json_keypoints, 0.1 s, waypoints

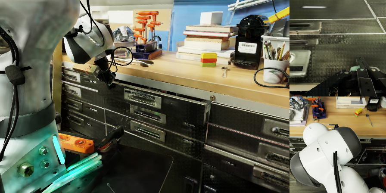R 570 158 252, 38 -9 -92, 24 97 1, 0. Camera -294 -398 584, 86 37 -35, 40 -92 0
{"arm": {"points": [524.2, 168.1, 362.6, 567.6, 148.0, 252.1, 572.4, 167.4, 252.3]}}

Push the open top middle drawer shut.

{"arm": {"points": [548.5, 163.1, 352.4, 592.0, 142.0, 242.1, 596.6, 161.5, 242.0]}}
